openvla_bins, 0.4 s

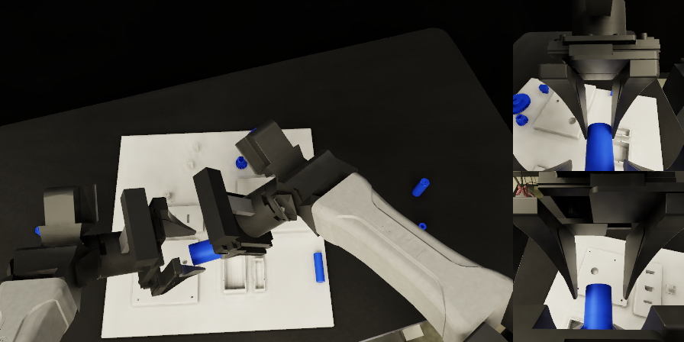R -48 115 682, -73 48 49, -29 -86 42, 29. L -97 124 674, 87 -5 49, 29 87 -41, 58. Camera 777, 0 -44 -90

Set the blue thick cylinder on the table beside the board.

128 128 128 128 128 128 62 128 128 128 128 128 128 197
